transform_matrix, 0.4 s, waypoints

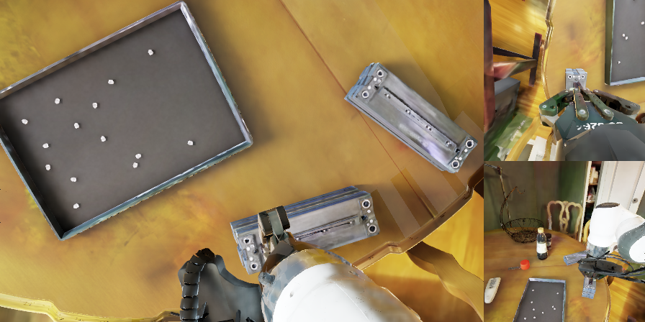R 425 95 78, -1 1 -100, 96 29 -1, 5. Camera 583 223 681, -9 -15 -98, 2 -99 15
matrix: -0.292 0.956 -0.013 0.425 0.956 0.292 0.005 0.095 0.009 -0.010 -1.000 0.078; gripper: 0.005

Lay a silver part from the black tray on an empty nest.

matrix: -0.293 0.956 -0.004 0.424 0.956 0.293 0.002 0.095 0.003 -0.003 -1.000 0.083; gripper: 0.022
